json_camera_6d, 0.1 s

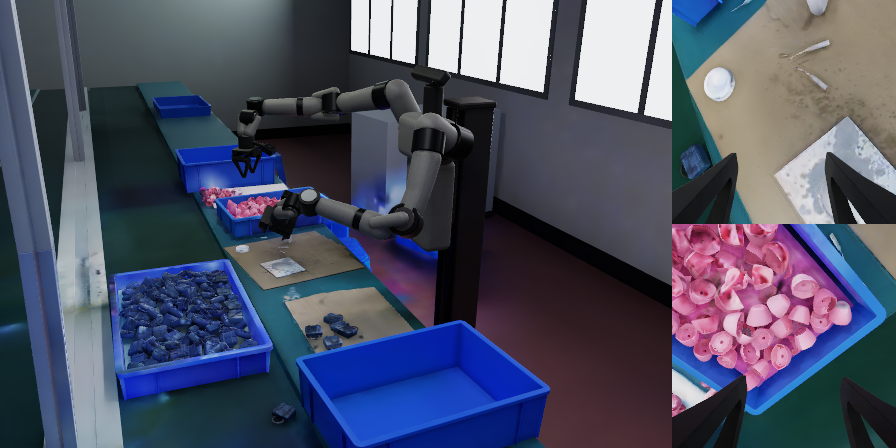R -312 -183 2253, 0 94 35, -36 32 -87, 60. L -193 30 2001, -23 51 83, 93 37 3, 55. Camera 817, 0 -94 -34
{"right": {"position": [-0.312, -0.183, 2.253], "rotation": [0.932, 0.124, -0.339, -0.361, 0.324, -0.874], "gripper": 0.060}, "left": {"position": [-0.193, 0.030, 2.001], "rotation": [0.291, -0.774, 0.563, 0.928, 0.371, 0.031], "gripper": 0.055}}

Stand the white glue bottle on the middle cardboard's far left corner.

{"right": {"position": [-0.312, -0.183, 2.253], "rotation": [0.932, 0.124, -0.340, -0.362, 0.325, -0.874], "gripper": 0.061}, "left": {"position": [-0.173, 0.011, 2.060], "rotation": [0.123, -0.911, 0.394, 0.979, 0.176, 0.102], "gripper": 0.057}}
